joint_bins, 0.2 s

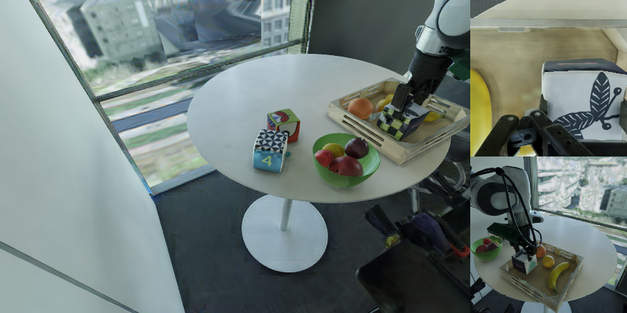R joints -25 5 13 -148 -4 152 -9, 433 -90 98, -2 0 -100, -3 100 0, 69. Camera 143 533 496, 66 -24 -71, -42 -90 -9

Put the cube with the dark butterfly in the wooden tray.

128 133 127 127 125 134 131 83
